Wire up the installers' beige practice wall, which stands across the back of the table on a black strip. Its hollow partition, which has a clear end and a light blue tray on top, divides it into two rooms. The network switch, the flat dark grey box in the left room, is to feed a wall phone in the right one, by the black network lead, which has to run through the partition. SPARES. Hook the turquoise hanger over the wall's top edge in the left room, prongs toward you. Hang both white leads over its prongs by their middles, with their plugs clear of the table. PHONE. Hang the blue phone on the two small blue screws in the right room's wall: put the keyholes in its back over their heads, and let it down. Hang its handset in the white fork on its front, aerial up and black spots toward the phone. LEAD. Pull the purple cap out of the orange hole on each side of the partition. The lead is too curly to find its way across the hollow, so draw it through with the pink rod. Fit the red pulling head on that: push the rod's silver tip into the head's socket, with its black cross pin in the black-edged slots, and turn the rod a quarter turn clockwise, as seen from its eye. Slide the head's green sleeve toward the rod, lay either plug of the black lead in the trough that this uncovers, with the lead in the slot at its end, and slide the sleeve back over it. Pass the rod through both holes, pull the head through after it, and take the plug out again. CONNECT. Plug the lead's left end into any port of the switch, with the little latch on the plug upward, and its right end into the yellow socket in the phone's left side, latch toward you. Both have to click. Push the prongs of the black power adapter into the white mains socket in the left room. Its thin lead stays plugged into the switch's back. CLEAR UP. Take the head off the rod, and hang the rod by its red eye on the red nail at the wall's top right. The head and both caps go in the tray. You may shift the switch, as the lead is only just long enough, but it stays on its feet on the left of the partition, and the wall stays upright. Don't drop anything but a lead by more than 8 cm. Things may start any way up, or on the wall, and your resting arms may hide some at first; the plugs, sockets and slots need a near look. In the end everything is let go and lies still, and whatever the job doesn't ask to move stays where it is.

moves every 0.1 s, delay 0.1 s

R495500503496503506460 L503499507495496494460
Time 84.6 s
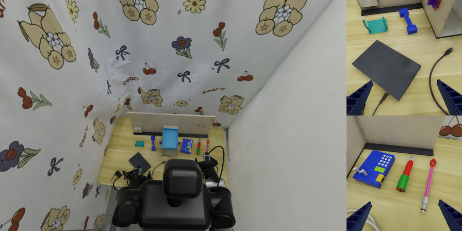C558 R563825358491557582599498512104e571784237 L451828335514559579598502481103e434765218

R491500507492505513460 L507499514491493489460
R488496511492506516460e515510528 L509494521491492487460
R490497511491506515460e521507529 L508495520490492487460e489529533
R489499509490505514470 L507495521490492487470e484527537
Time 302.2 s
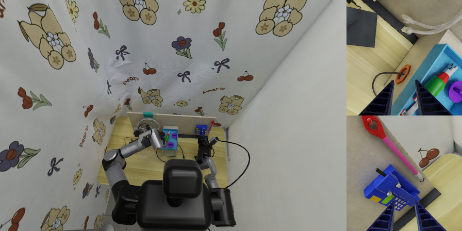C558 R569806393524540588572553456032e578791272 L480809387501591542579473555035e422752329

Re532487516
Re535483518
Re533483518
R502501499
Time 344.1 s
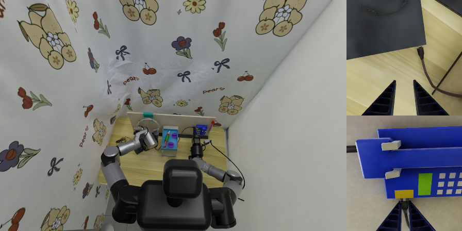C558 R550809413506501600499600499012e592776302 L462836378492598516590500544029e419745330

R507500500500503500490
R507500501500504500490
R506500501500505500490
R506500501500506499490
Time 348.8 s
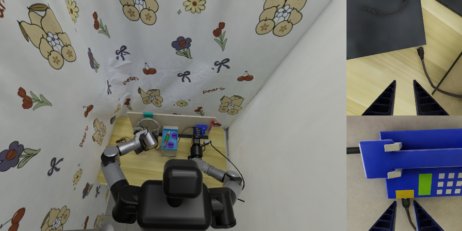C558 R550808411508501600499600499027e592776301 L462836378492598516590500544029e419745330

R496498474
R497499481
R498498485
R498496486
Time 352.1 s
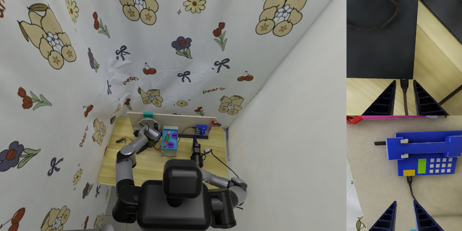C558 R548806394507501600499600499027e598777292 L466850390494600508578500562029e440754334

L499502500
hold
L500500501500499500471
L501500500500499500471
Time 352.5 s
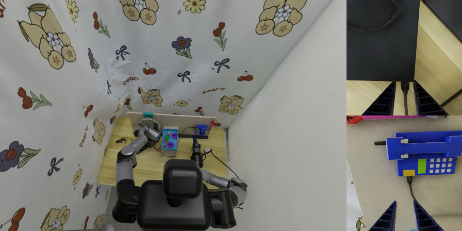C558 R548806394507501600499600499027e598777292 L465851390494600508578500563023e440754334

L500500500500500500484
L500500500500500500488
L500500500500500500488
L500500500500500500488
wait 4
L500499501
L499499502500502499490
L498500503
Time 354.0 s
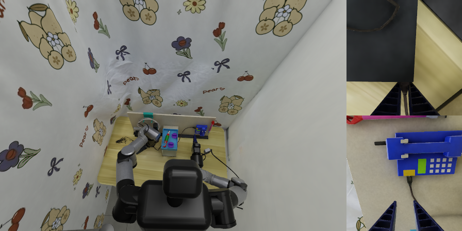C558 R548806394507501600499600499027e598777292 L465851390495600507580500560013e441754334

L500500500500500500490
L500500500500500500490
hold
hold
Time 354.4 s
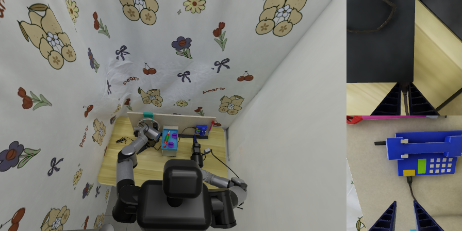C558 R548806394507501600499600499027e598777292 L465851390495600507581500559013e441754334

hold
hold
L500500499
L501500498
L502500497
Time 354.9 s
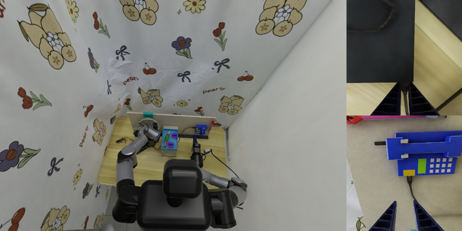C558 R548806394507501600499600499027e598777292 L465851390495600507581500559013e441754334

L503501496
L503501495
L503501495
L502500497
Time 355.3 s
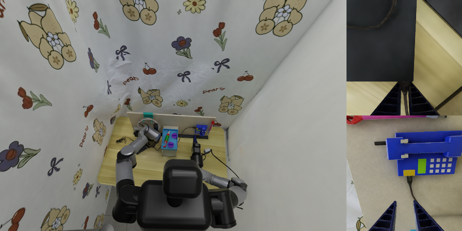C558 R548806394507501600499600499027e598777292 L466851389495600507581500559013e440754334

L502500498
hold
hold
hold
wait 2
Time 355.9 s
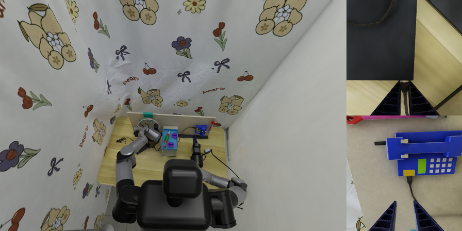C558 R548806394507501600499600499027e598777292 L466851389495600507581500559013e439754334

hold
hold
hold
hold
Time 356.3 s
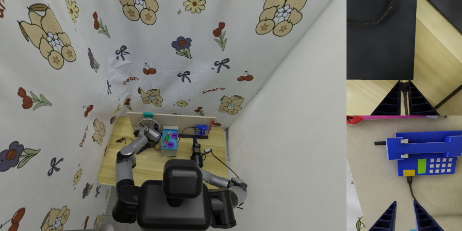C558 R548806394507501600499600499027e598777292 L466851389495600507581500559013e439754334

hold
hold
hold
hold
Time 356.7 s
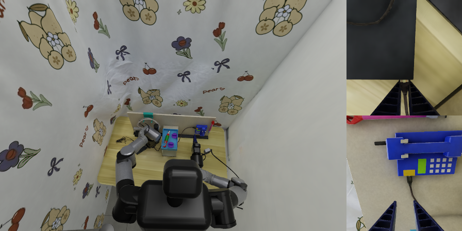C558 R548806394507501600499600499027e598777292 L467851388495600507581500559013e439754334

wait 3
L499500501
L498500503501501501490
L497500504
L497500504502502501490
L497500505503501502490
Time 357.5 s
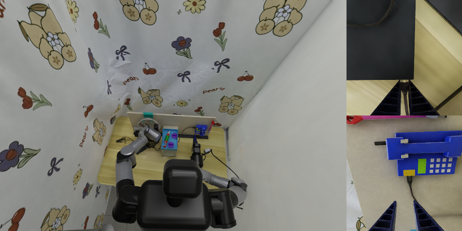C558 R548806394507501600499600499027e598777292 L466851389495600508582500558013e439754334

L496500504503500502490
L496500504
L496500504502500502490
L496500504503500502490
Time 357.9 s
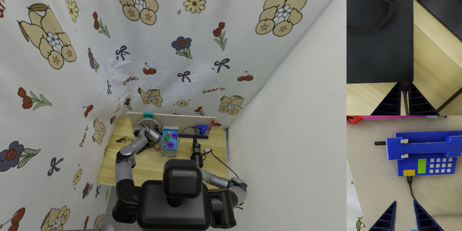C558 R548806394507501600499600499027e598777292 L465852390493599511582500558013e439754334

L498500503503501502490
L497500503503501502490
L497500504
L497500504500500500490
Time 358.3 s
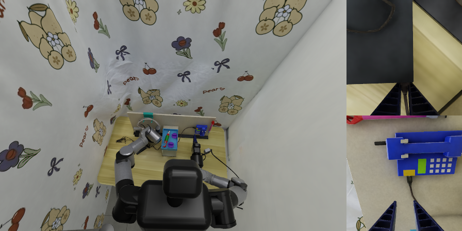C558 R548806394507501600499600499027e598777292 L465852391491599513582500557013e438754334

L497500504499500499490
L496500504498500499490
L500500500500500500490
L500500500500500500490
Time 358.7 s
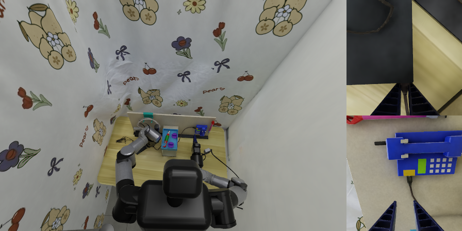C558 R548806394507501600499600499027e598777292 L465852391492599511582500557013e439754334

hold
hold
hold
hold
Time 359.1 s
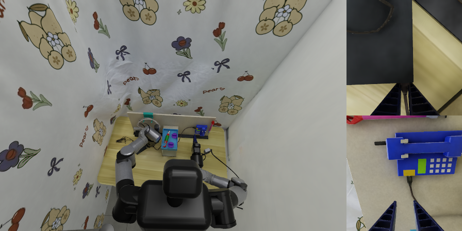C558 R548806394507501600499600499027e598777292 L465852390492599511582500557013e439754334

L501500499
L502500498499500500490
L503500496
L503499496499499499490
L503499496
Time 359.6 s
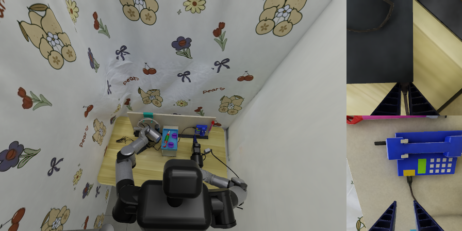C558 R548806394507501600499600499027e598777292 L466851390492599510582501557013e439754334

L502500496499500498490
L502500497
hold
hold
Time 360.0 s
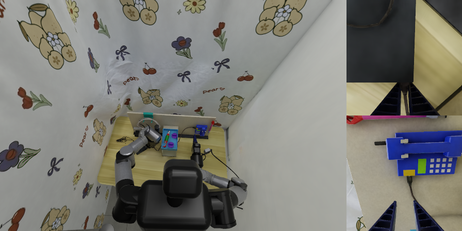C558 R548806394507501600499600499027e598777292 L466851389494599509582500557013e438754334

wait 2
L502500499500501500490
L502500499500502500490
L501500498500503500490
L500500498500504500490
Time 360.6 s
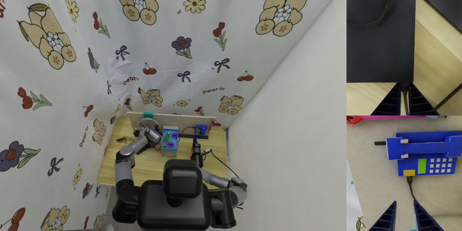C558 R548806394507501600499600499027e598777292 L467851388494599509583500556013e438754334

L500500498499504500490
L501500498499503500490
hold
hold
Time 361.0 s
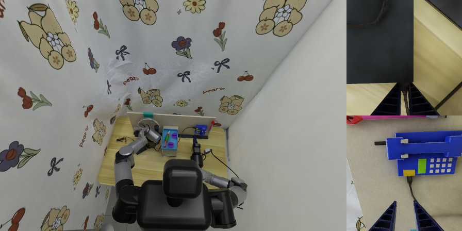C558 R548806394507501600499600499027e598777292 L467851388495599509585500553013e437754334

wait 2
L501500500500501500518
L501500500500501500518
L500500500500500500515
L498500501
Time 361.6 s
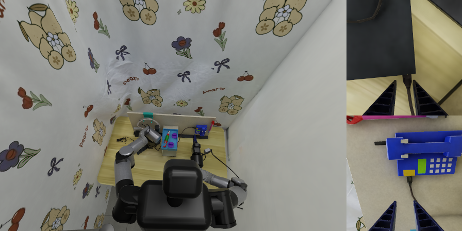C558 R548806394507501600499600499027e598777292 L467851387495600508586500552028e437754334

L499493500
L500487498
L501480497
L502477496
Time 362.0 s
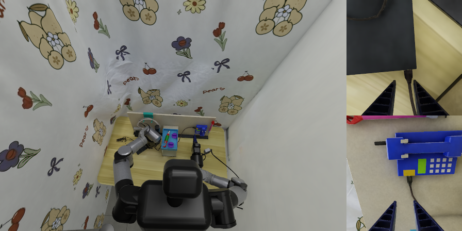C558 R548806394507501600499600499027e598777292 L467848386494600508585501552030e435752334

L498477490
L494480483
L491483478
L490485476
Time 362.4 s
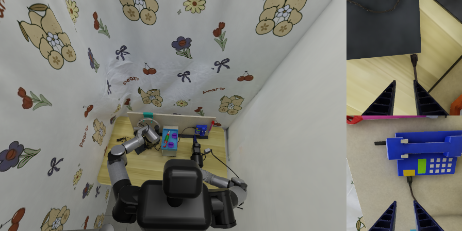C558 R548806394507501600499600499027e598777292 L466839381495600508585500552030e427748333

L494491486
L498497495
hold
hold
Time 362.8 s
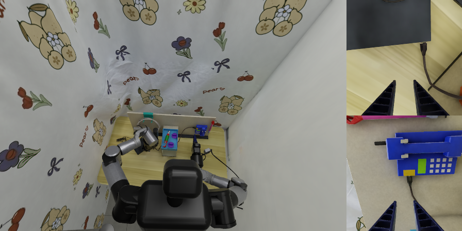C558 R548806394507501600499600499027e598777292 L464836376495600508586500551030e420746331

L498501501
hold
hold
hold
hold
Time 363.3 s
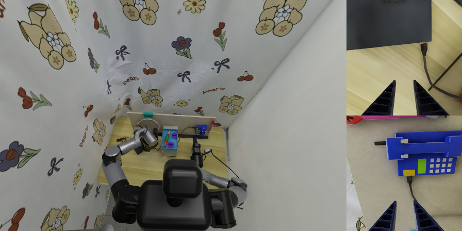C558 R548806394507501600499600499027e598777292 L464836376495600508586500552030e420746331

hold
hold
hold
hold
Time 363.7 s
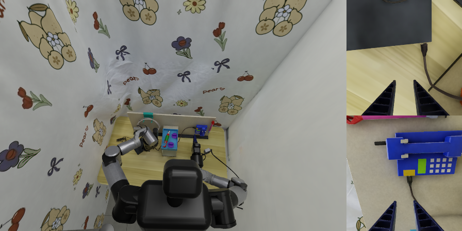C558 R548806394507501600499600499027e598777292 L464836376495600508586500552030e420746331

hold
hold
hold
hold
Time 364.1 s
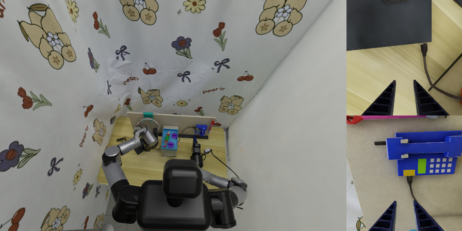C558 R548806394507501600499600499027e598777292 L464836376495600508586500552030e420746331

hold
hold
hold
hold
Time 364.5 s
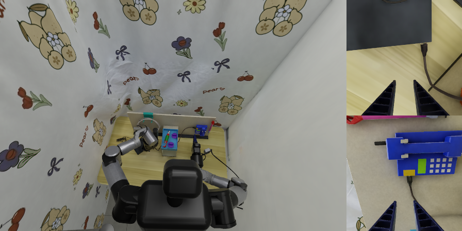C558 R548806394507501600499600499027e598777292 L464836376495600508586500552030e420746331

done
